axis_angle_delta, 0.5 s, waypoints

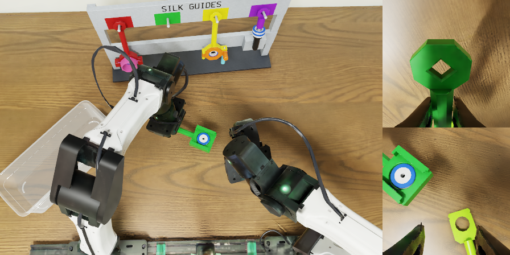R 235 -80 142, 56 16 -82, 24 -97 -2, 42. L 319 75 84, -8 -19 -98, 91 -41 0, 14. Camera 43 39 904, 32 -1 -95, -2 -100 0

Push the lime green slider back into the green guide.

right position: -3.4 -4.6 -9.4; rotation: -0.11 0.06 0.99 18.1; gripper: 4.2
left position: 0.0 0.0 0.0; rotation: -0.77 0.53 0.36 0.1; gripper: 0.0
